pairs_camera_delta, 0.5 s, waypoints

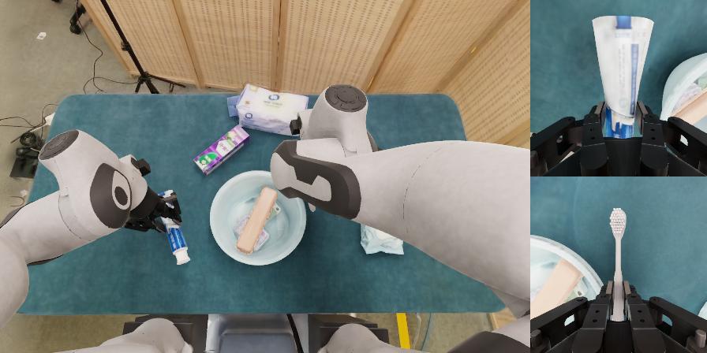R 107 -5 783, -8 38 92, 97 -17 15, 10. L -241 116 730, 26 51 82, 89 -46 1, 34. Camera 859, 0 -36 -93

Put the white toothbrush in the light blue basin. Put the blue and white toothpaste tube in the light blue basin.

R: position x=-99 y=+82 z=-29 rotation rx=+1.7 ry=-11.2 rz=-32.7 grip=-10 | L: position x=+0 y=+1 z=+1 rotation rx=-0.3 ry=+0.0 rz=+0.0 grip=-34
